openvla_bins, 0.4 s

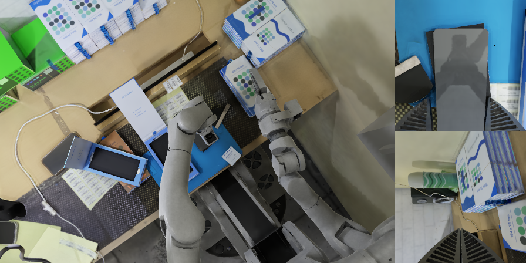R 186 -197 1258, -25 -86 45, 8 45 89, 0. L -13 -37 1394, -6 3 100, -83 55 -7, 79. Camera 1403, 0 -12 -99

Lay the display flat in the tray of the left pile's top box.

128 128 128 128 128 128 0 128 129 129 128 128 128 171
